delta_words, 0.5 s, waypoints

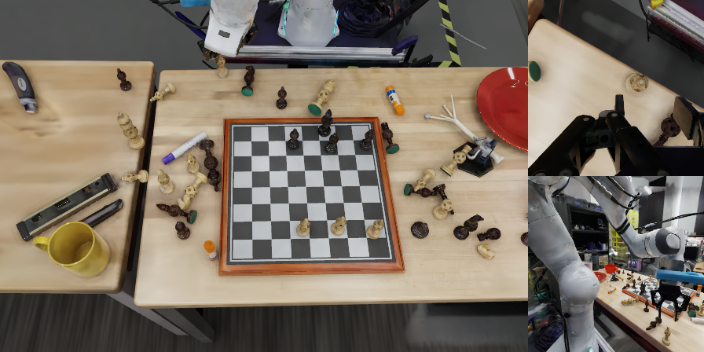R -87 751 701, -17 94 30, 87 -1 50, 47. Camera 844, 1 89 45, 100 -1 0

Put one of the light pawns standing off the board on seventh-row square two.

R left 14 down 46 away 19 ccw 1
